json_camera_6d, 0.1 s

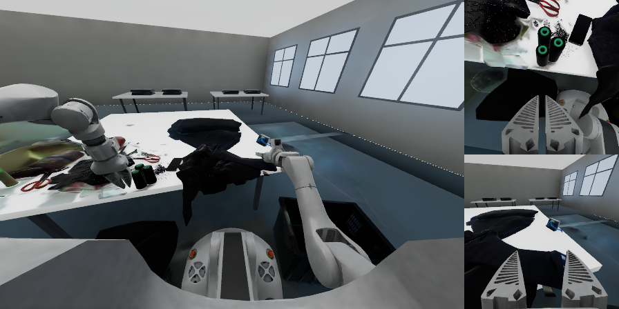R 223 -7 876, -4 -11 99, 100 -1 4, 118. L -478 137 598, -9 76 64, 92 -18 35, 14. Base. Camera 587, 2 -86 -51
{"right": {"position": [0.223, -0.007, 0.876], "rotation": [-0.008, -0.994, -0.107, 0.999, -0.012, 0.040], "gripper": 0.118}, "left": {"position": [-0.478, 0.137, 0.598], "rotation": [-0.384, -0.625, 0.679, 0.918, -0.184, 0.350], "gripper": 0.014}, "base": [0.000, 0.000, 0.000]}

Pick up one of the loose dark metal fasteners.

{"right": {"position": [0.223, -0.007, 0.876], "rotation": [-0.008, -0.994, -0.107, 0.999, -0.012, 0.040], "gripper": 0.119}, "left": {"position": [-0.478, 0.137, 0.598], "rotation": [-0.385, -0.626, 0.678, 0.918, -0.184, 0.352], "gripper": 0.015}, "base": [0.010, -0.001, -0.020]}
